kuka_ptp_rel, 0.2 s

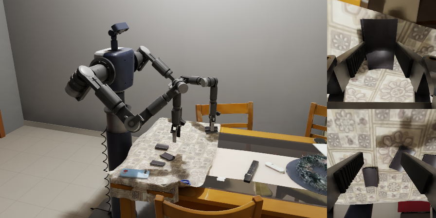R joints -40 86 59 -87 33 126 41, 477 -166 107, 0 1 -100, -1 -100 -1, 64. L joints -142 -95 137 -59 -33 100 -63, 613 208 43, 0 0 -100, 34 -94 0, 49. Camera 950 -1673 869, -32 88 -34, 94 35 0

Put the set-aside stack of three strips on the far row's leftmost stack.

R: GRIP(65.4)
L: PTP_REL {A1 -0.27, A2 1.19, A3 0.96, A4 0.11, A5 -1.49, A6 -0.93, A7 0.20}
L: GRIP(42.7)
